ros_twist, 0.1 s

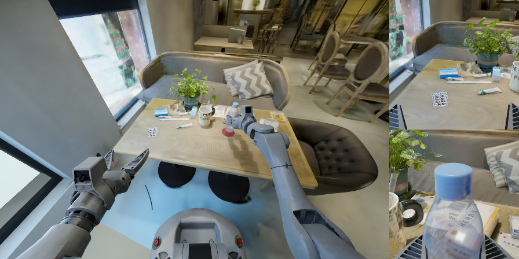R 717 -224 151, 90 8 -44, 9 -100 0, 62. L 352 261 276, 94 1 -33, 2 -100 1, 119. Base. Camera 58 23 685, 71 0 -70, -1 -100 0

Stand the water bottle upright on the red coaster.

right_twist: {linear: {x: 0.023, y: 0.003, z: -0.016}, angular: {x: 0.00, y: 0.00, z: 0.00}}
right_gripper: {position: 0.055}
left_twist: {linear: {x: 0.000, y: 0.000, z: 0.000}, angular: {x: 0.00, y: 0.00, z: 0.00}}
left_gripper: {position: 0.119}
cmd_vel: {linear: {x: 0.000, y: 0.000}, angular: {z: 0.00}}
